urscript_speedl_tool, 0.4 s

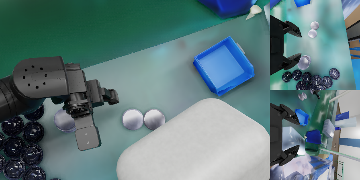R 443 875 269, -51 60 62, 77 -1 64, 92. L -103 1016 122, 10 99 -6, -97 9 -23, 75. Camera 1091, 0 99 16, 100 0 0

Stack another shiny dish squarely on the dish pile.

speedl(in_tool([0.000, 0.000, 0.000, 0.00, 0.00, 0.00]), a=5) # right
rq_move(0) # right
speedl(in_tool([0.028, -0.117, 0.073, 0.08, 0.12, -0.76]), a=5) # left
rq_move(47) # left
